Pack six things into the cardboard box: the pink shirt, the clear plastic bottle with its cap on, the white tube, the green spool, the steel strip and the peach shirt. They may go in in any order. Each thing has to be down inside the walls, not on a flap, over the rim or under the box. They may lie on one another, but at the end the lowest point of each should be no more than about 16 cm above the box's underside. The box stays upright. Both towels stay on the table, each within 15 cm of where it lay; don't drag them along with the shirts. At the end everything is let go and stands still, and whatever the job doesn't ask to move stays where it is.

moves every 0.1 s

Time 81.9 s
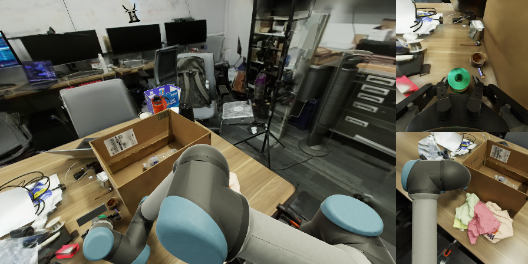C536 R389680346454568557578500563050

hold
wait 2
R498489498500498499490
R493463492499494496490
R491430483498489491490
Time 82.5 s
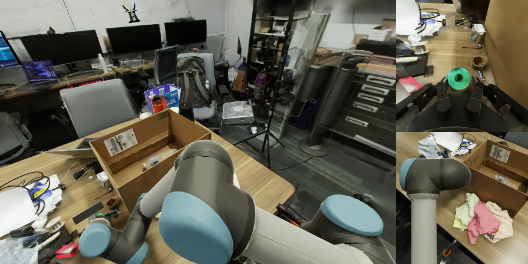C536 R388672344453570555575498566050

R495405475496485488490
R504398470496483487490
R512409472496485489490
R512437479497489493490
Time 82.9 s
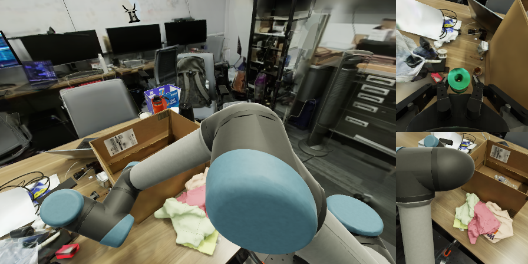C536 R388641336455578544562492578050

R507471489498495497490
R502494496
R501502499
R500502499
R500502499
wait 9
R499499507500499498490
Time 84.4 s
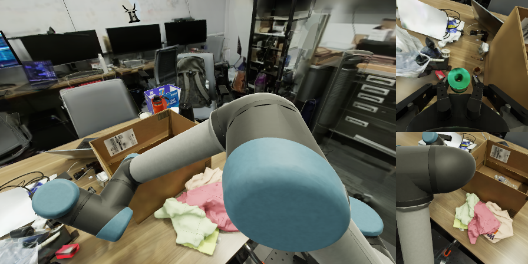C536 R390633333455580540558492581050

R496491527500496495490
R494480555500493490490
R496467581499490487490
R502455597498487486490
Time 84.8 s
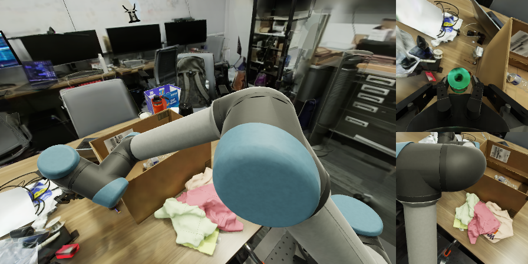C536 R389627353462586535548486586050

R511447604497486486490
R520443601496486488490
R526444590496487491490
R527452571496489495490
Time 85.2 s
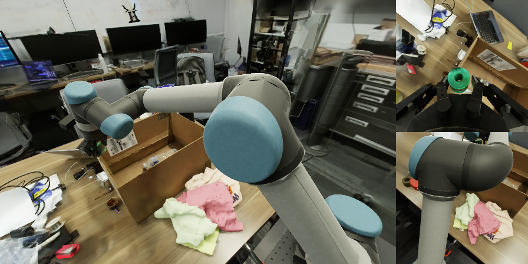C536 R395610387471592524530485594050

R520465546498493497490
R511479522
R504488507
R502493502
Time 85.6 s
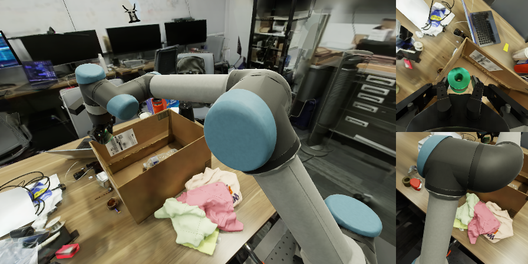C536 R399605395472594521525486596050

R501493502
R501492502
R501492502
R502495502
R501497501
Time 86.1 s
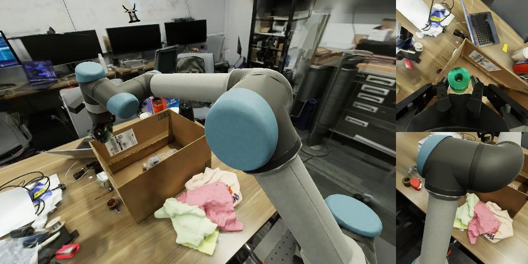C536 R399604395471593522526486596050

R501498501
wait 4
R499506502499499500490
R499524508499495499490
R498550515498489497490
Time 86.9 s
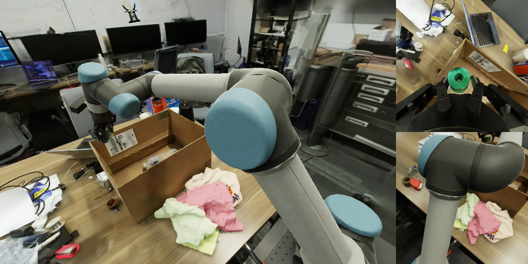C536 R399607397471593520522486596050

R499578522497483495490
R502598526496479494490
R507611527495476494490
R513617524495475495490
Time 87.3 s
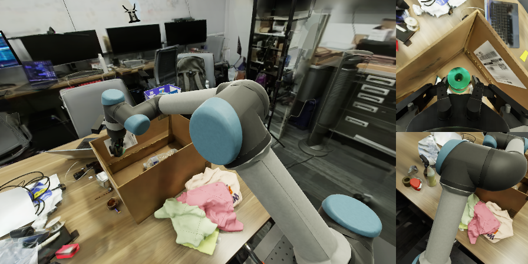C536 R400638406472596509495489599050

R517616520495476497490
R520608515495478498490
R520594511495481499490
R518576506496485499490
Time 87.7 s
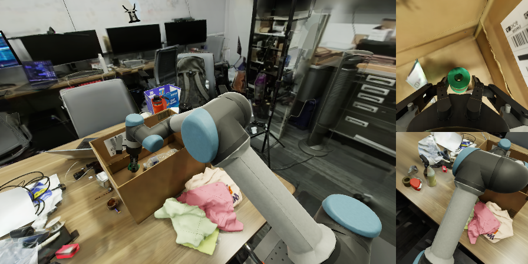C536 R406672412473596497469494595050

R514552502497490500490
R508529499498495499490
R504515498
R502511498
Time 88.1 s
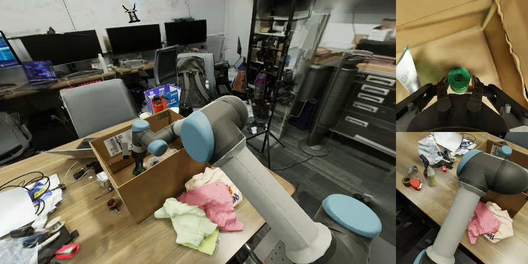C536 R409679413473596494463495593050

R502511497
R502511497
R501508498
R500504499
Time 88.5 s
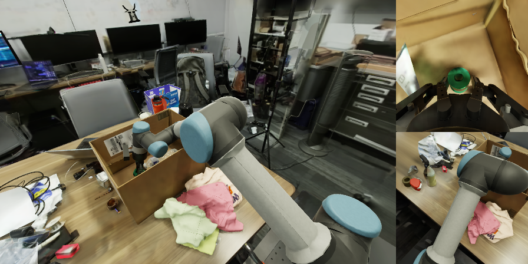C536 R409681412473596493463496593050

R500502499
hold
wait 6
R500501499500500500521
R500501499500500500521
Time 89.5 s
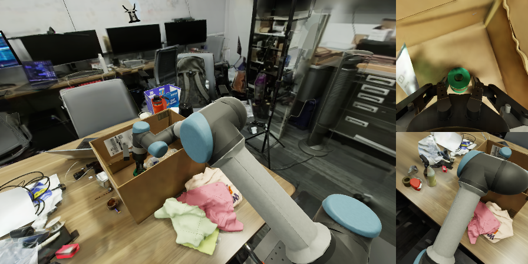C536 R409682412473596493463496593053

R500501499500500500521
R500501499500500500517
hold
hold
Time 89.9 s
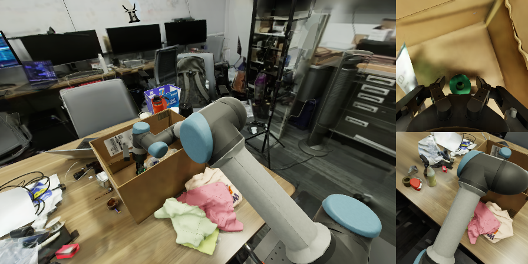C536 R409682412473596493463496593072

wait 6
R500496501
R500492501
R500486501
R499480501
R499477502
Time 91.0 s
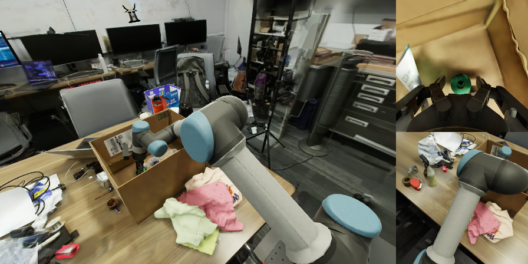C536 R409680412474596493463497593072

R499478502
R498479502
R498484502
R498488503
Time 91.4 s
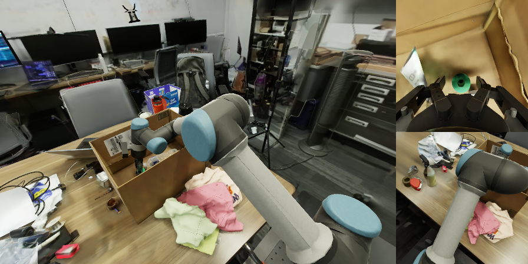C536 R409676412474596493463497593072

R498490503
R498490503
R499490503
R499490503
R499493502
